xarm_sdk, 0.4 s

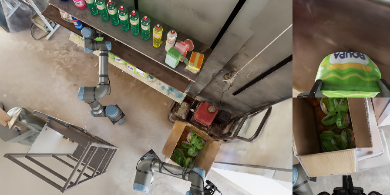R 168 -639 522, 14 20 -97, 19 -97 -17, 1. L 321 895 482, 35 34 -87, 70 -71 0, 83. Camera 22 -206 2099, 17 20 -96, 78 -63 0
right.set_servo_cartesian([168.5, -638.8, 521.5, -170.2, -10.0, 9.6])
right.set_gripper_position(7)
left.set_servo_cartesian([321.2, 894.8, 482.3, 179.9, -29.1, 44.8])
left.set_gripper_position(803)

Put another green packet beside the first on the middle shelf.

right.set_servo_cartesian([168.4, -638.7, 521.6, -170.2, -10.0, 9.6])
right.set_gripper_position(1)
left.set_servo_cartesian([309.0, 883.6, 506.2, 180.2, -28.7, 44.8])
left.set_gripper_position(850)
